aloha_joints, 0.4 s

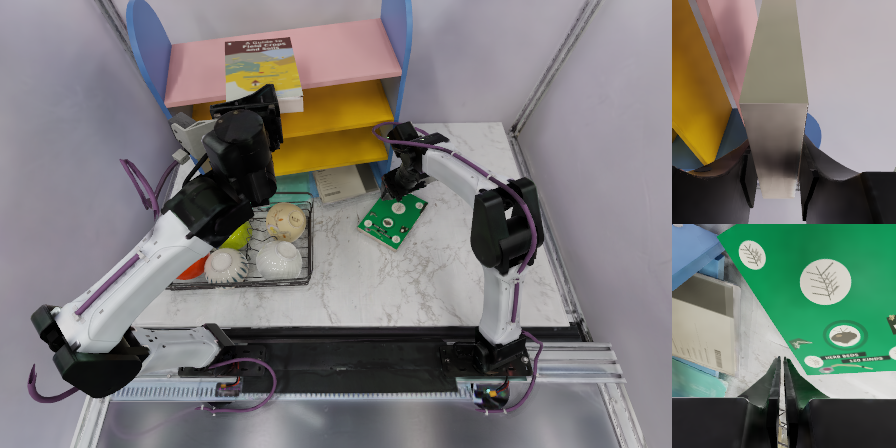R joints 21 120 98 -53 3 86, 420 -103 86, 26 7 -96, -86 -43 -27, 3. L joints -44 73 84 -14 -56 -87, 354 144 476, 97 22 -5, 7 -8 99, 29. Camera -109 14 859, 50 3 -87, 0 -100 -3
[-0.760, 1.266, 1.463, -0.250, -0.985, -1.516, 0.35, 0.371, 2.092, 1.709, -0.920, 0.047, 1.500, 0.03]

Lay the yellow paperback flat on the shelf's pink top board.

[-0.577, 1.355, 1.508, -0.168, -0.722, -1.558, 0.17, 0.445, 2.138, 1.738, -0.900, 0.052, 1.757, 0.02]
